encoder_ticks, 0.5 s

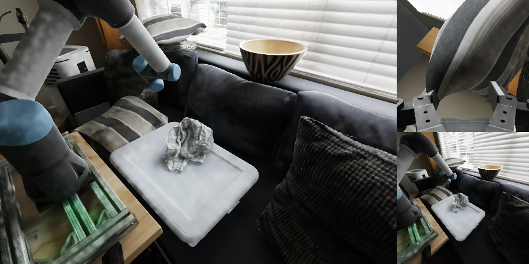R joints -161 -36 88 -87 -310 273, 539 -652 139, 82 -38 44, 22 -49 -84, 53. Camera -546 -40 441, 59 -53 -61, -70 -71 -6
219,1637,3055,1053,-1483,5160,53

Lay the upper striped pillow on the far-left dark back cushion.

170,1593,3172,951,-1524,5196,85
